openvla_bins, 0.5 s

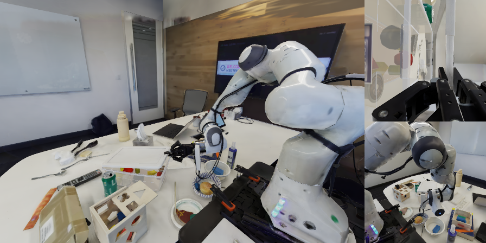R -89 182 812, -98 17 -12, -12 -94 -31, 13. Camera 610, 3 -94 -34

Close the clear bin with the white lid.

133 144 126 126 129 125 1
